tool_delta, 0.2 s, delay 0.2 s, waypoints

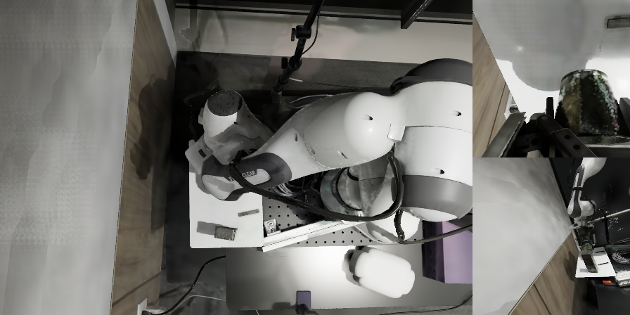R -31 1190 104, -3 94 -35, 99 -3 -16, 66. Camera 1312, 0 99 13, 100 0 0

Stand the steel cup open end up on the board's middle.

R481507521499453499460
